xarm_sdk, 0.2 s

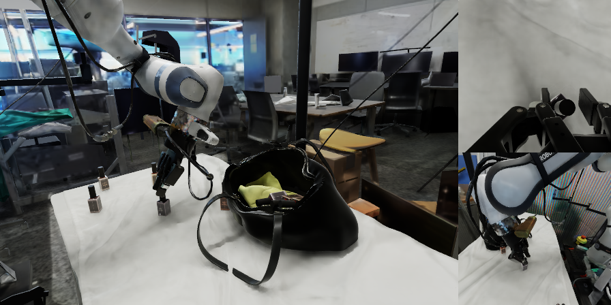R 511 188 81, -51 6 -86, 12 99 0, 37. Camera 317 -473 397, 51 80 -32, 83 -55 -4
arm.set_servo_cartesian([511.0, 188.0, 81.4, 179.8, -30.9, 173.3])
arm.set_gripper_position(361)

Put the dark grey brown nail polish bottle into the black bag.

arm.set_servo_cartesian([518.8, 190.1, 73.6, 179.6, -30.1, 173.3])
arm.set_gripper_position(365)
